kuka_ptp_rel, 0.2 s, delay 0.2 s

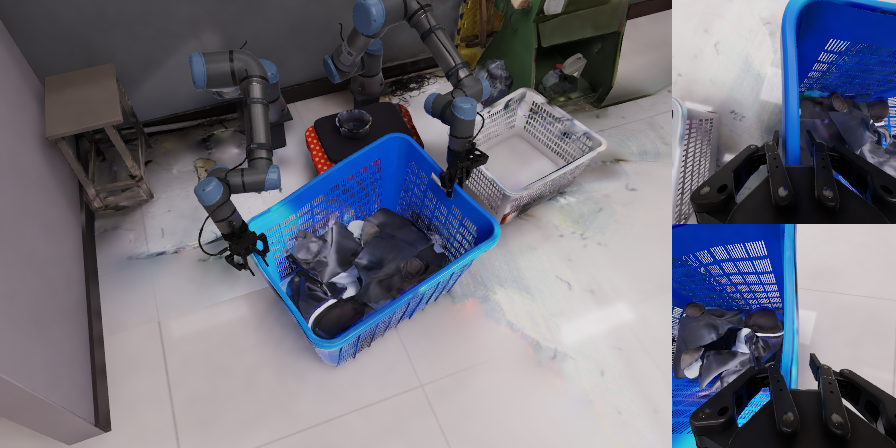R joints -104 -136 -61 -51 109 -23, 831 -483 351, 43 23 -87, 24 -96 -14, 45. L joints -78 -123 -80 -49 81 -5, 785 215 354, 33 -9 -94, 22 -96 17, 44. Camera 1612 -508 1650, -54 19 -82, 35 94 -1

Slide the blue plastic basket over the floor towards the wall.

R: PTP_REL {A1 -0.15, A2 -0.05, A3 0.13, A4 -0.10, A5 0.03, A6 -0.14}
R: GRIP(44.9)
L: PTP_REL {A1 -0.12, A2 -0.02, A3 0.02, A4 0.04, A5 0.02, A6 -0.10}
L: GRIP(44.6)
